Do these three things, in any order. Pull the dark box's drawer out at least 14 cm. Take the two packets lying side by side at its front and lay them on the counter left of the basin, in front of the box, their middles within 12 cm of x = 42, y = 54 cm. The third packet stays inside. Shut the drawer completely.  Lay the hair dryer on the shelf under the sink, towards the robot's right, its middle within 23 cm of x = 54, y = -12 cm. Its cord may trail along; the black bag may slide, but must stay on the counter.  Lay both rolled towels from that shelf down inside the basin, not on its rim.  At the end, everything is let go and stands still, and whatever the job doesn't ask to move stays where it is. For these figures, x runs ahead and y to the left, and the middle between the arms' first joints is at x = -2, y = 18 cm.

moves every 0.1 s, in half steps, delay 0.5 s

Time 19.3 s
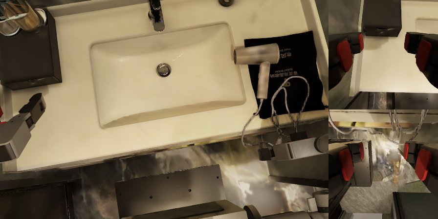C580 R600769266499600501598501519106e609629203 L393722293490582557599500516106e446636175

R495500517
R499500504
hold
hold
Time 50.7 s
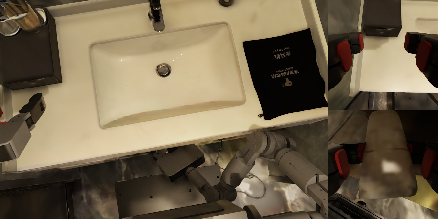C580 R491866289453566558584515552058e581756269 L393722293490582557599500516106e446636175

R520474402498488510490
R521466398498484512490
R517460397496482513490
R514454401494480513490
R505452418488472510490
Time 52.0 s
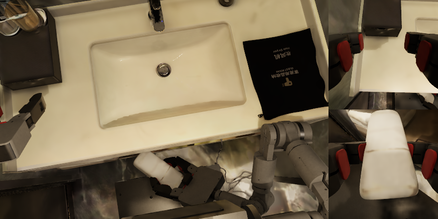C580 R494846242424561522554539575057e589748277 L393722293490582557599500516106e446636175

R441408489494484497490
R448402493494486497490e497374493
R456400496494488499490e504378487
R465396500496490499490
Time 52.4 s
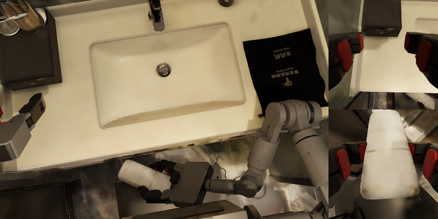C580 R481829234423564500538546580057e585720288 L393722293490582557599500516106e446636175

R475394502498490498490
R485392505498492498490
R490390508
R499390514
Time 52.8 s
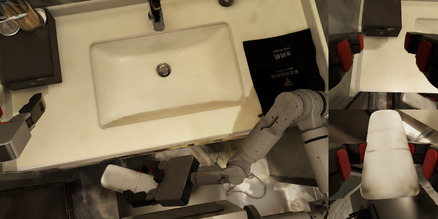C580 R467806231425564487529550581057e585692288 L393722293490582557599500516106e446636175

R507390516502498500490
R515396527504502501490
R520400538506506499490
R523418563509510497490
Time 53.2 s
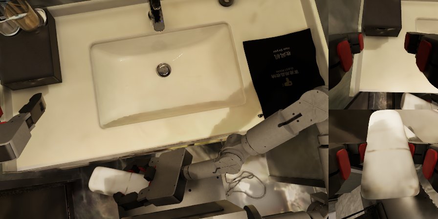C580 R463786232426565482525551582057e591672284 L393722293490582557599500516106e446636175

R526436582511514498490
R527458596511516498490
R526474604509516496490
R525486608509516496490
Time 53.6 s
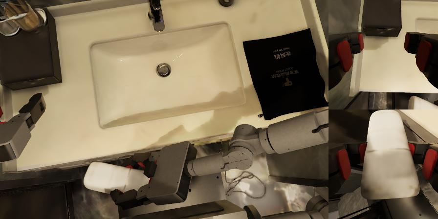C580 R466760237426566485526549583057e604653274 L393722293490582557599500516106e446636175

R527494607511518494490
R527500607511518494490
R525506608511518494490
R525512606511518494490
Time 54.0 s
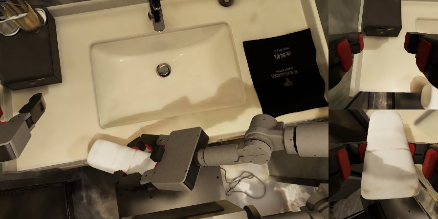C580 R471750257427568498536542583057e613643263 L393722293490582557599500516106e446636175

R528518605512520492490
R528524605512520492490
R526528602512518492490
R525538600512518492490
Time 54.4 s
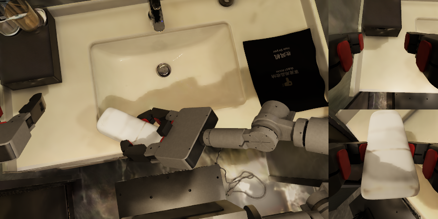C580 R477750281431571513549533581056e614639258 L393722293490582557599500516106e446636175

R525546598512520492490
R522556589512520492490
R518566582512518492490
R509574565509514494490
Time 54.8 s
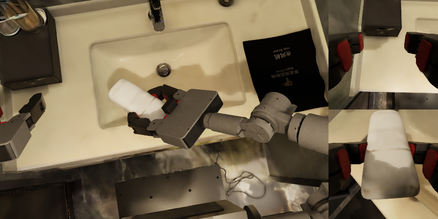C580 R483755303438573529562523575056e607637254 L393722293490582557599500516106e446636175

R502582547505510495490
R496586532
R492588523
R493576515
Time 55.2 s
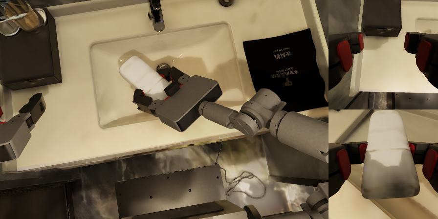C580 R487766323447573544573513567056e594640254 L393722293490582557599500516106e446636175

R496564513
R499550508
R498536502
R500530500
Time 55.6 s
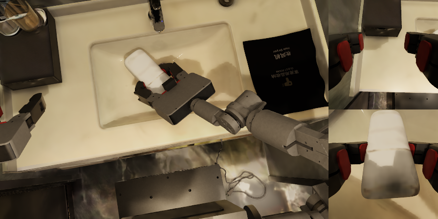C580 R487785331451573548577510564056e581648259 L393722293490582557599500516106e446636175

R500526502e499522518
R500516500
R500504500
hold
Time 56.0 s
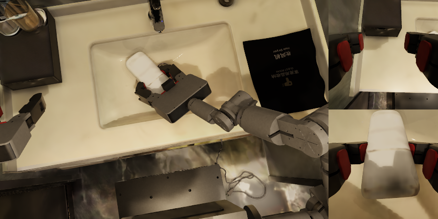C580 R486795333451573548577510564056e577657266 L393722293490582557599500516106e446636175

hold
hold
R502500500500500500540
R500500498500500500540
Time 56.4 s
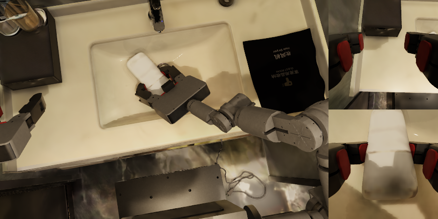C580 R486799333451573548576509564054e576660268 L393722293490582557599500516106e446636175

R500500500500500500540
R500500502500500502520
R500502500500500500533
R500500500500500500505
hold
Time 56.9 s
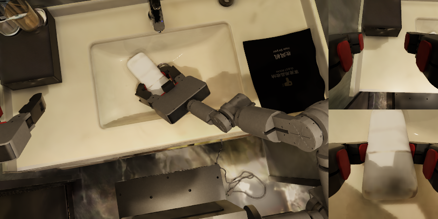C580 R487799334451573548577509564089e576660268 L393722293490582557599500516106e446636175

hold
hold
R503484496
R504468491
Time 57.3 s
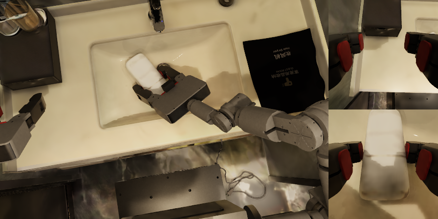C580 R486799333451573548577510564106e576660269 L393722293490582557599500516106e446636175

R506440487
R507416483
R508408477
R511406474
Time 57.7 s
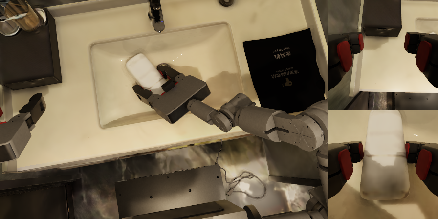C580 R487798333451573548577510564106e577657267 L393722293490582557599500516106e446636175

R508410455494494501500
R503416440487490502500
R501428425485490503500
R499438414485490503500
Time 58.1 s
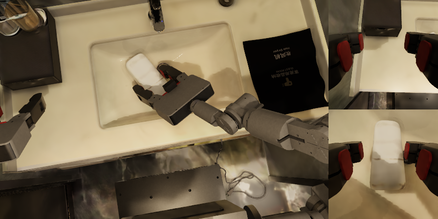C580 R488782329451573548576510564106e584648260 L393722293490582557599500516106e446636175

R498448408483488505500
R497454404483486505500
R493460401483486505500
R492468399482486507500
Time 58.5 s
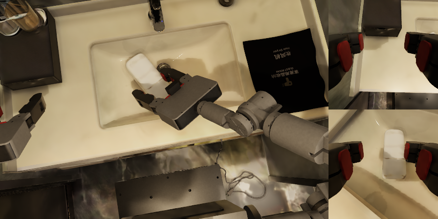C580 R489765317447575539573516567106e596638252 L393722293490582557599500516106e446636175

R488476396482486507500
R486480396482484507500
R482488397482486507500
R478494396482488507500e511510516
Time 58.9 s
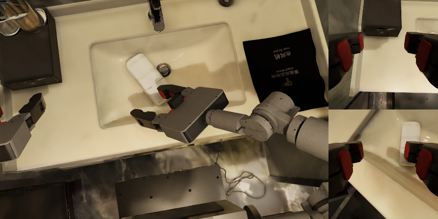C580 R488756299442577526566525570106e608634249 L393722293490582557599500516106e446636175

R472502397484486507500
R470510399484488507500
R462522408485490505500
R455532413485488505500
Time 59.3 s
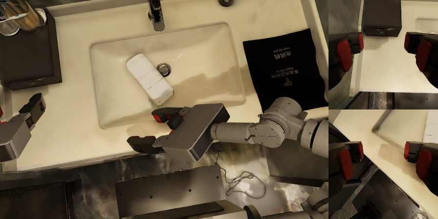C580 R486751277437577509556538573106e616635251 L393722293490582557599500516106e446636175

R451550422487488506500
R447562433489490504500
R448576448489492506500
R450586461491494506500
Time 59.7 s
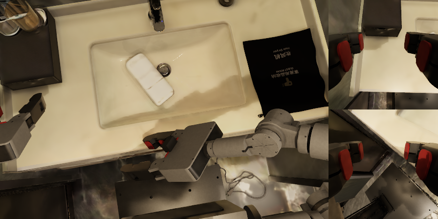C580 R478753252433573492547550573106e614640259 L393722293490582557599500516106e446636175

R455594469493498507500
R460598476494500509500
R466600484496502509500
R470602488499504508500
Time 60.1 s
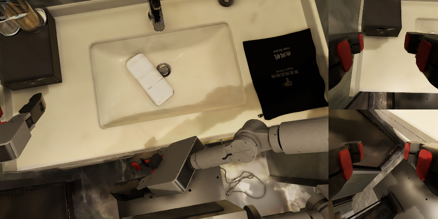C580 R467765237430569480538559571106e603654273 L393722293490582557599500516106e446636175

R474604497501506508500
R477604502502508511500
R481602513506514509500
R484602523508518510500
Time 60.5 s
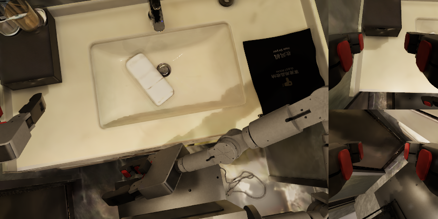C580 R458786233426564478535564569106e593681287 L393722293490582557599500516106e446636175

R488598532513524506500
R492594535516532503500e445598454
R501586541516536499500
R508576548517538497500
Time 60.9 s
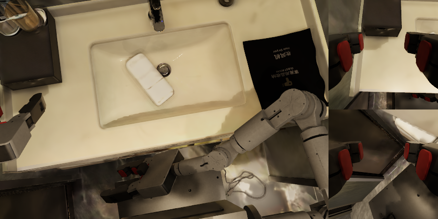C580 R454806234422560483535564568106e588707291 L393722293490582557599500516106e446636175

R523576555513538494500
R534576559511538494500
R544570559509534494500e506582442
R552566558505528493500e524570458
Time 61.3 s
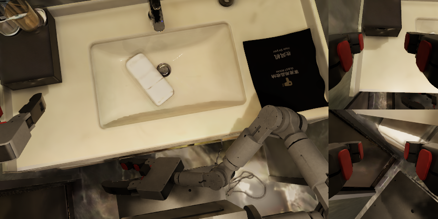C580 R452829243419558510549558566106e580734282 L393722293490582557599500516106e446636175

R546556549503528492500
R536546539504532491500
R522528524503524492500
R514518513503516494500e496534455
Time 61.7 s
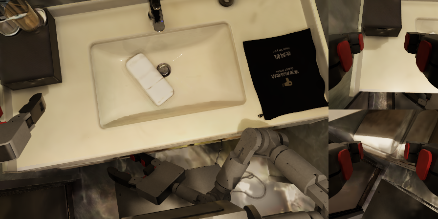C580 R458845256428559536568549555106e573751268 L393722293490582557599500516106e446636175

R507508505501510496500e505524472
R504502501
hold
hold
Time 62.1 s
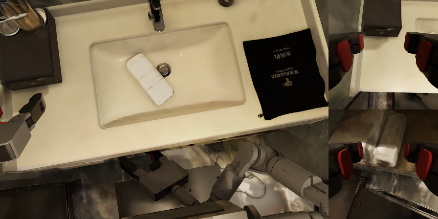C580 R466854265439561551580544542106e573760259 L393722293490582557599500516106e446636175

hold
hold
R490510510502498498500
R480518523503498494500
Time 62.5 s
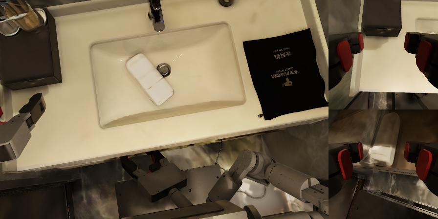C580 R467856266444563554583542537106e573764254 L393722293490582557599500516106e446636175

R472526533503500492500
R466534541503500492500e485506479
R473538538503500494500e498512479
R483542527
R498538520500498498500
R509530518500496498500
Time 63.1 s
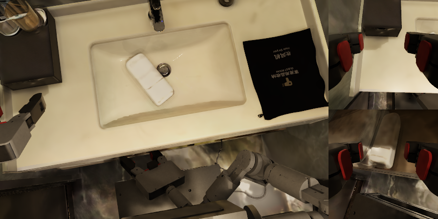C580 R463859271446563556584538539106e571764253 L393722293490582557599500516106e446636175

R524516514501494496500
R540506513503492492500e539506531
R527504517505494493500e530508516
R511508518505496493500
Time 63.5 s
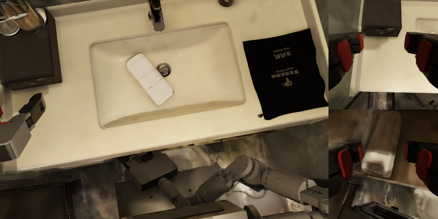C580 R460867277448564556585535540106e570765250 L393722293490582557599500516106e446636175

R491510519505498493500
R474512518507500493500
R476512518505500495500
R482510519503500494500
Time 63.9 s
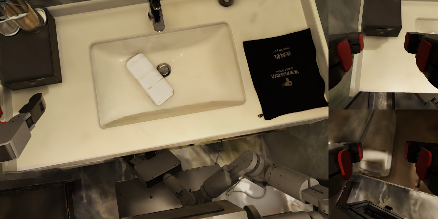C580 R464869280447565555584532544106e573765253 L393722293490582557599500516106e446636175

R488508522e491504484
R488506520503500496500e494504487
R494506511
hold
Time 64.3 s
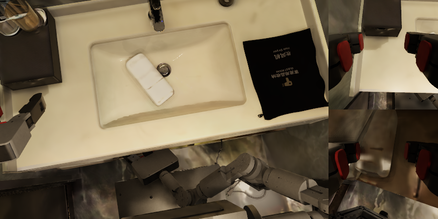C580 R461871284449564557585525546106e570766250 L393722293490582557599500516106e446636175

R500500498498500500460
R500500500500500500460
R500500500500500500460
R500500500500500500460
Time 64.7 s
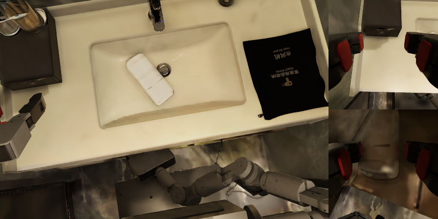C580 R460874289452565559586521546106e568766247 L393722293490582557599500516106e446636175

R500500500500500500460
R500500500500500500468
R500500500500500500471
R500500500500500500471
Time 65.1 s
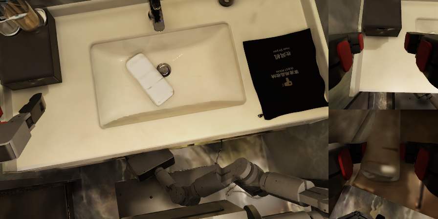C580 R460874288452565558586522546057e568766247 L393722293490582557599500516106e446636175

R500500500500500500471
R503486494
R506472489
R516466477
